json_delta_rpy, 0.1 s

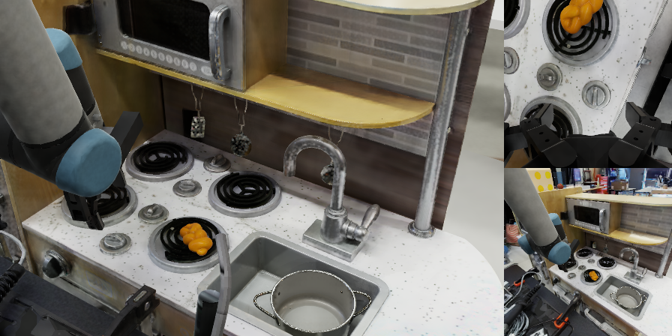R 536 130 90, 21 0 -98, -92 -35 -20, 85. Camera 13 -504 693, 68 47 -56, 57 -82 0

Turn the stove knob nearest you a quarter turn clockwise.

{}
